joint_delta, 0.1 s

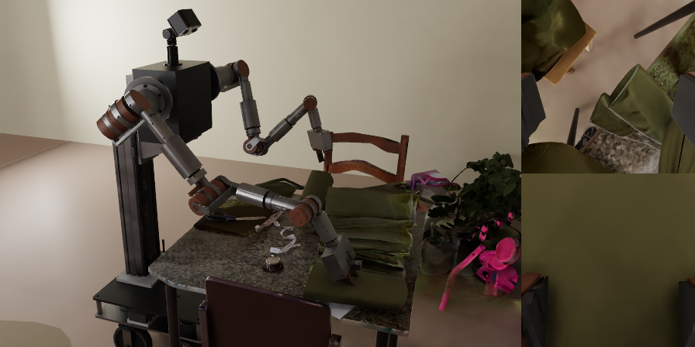R joints -50 85 120 -49 -6 59 -14, 753 -389 52, 49 0 -87, -3 -100 -1, 43. L joints -114 -107 74 -118 24 119 -27, 463 450 154, 27 1 -96, 63 -76 17, 72. Camera 940 -1742 900, -32 88 -34, 94 34 0

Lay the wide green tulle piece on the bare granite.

R501503500475499525499457
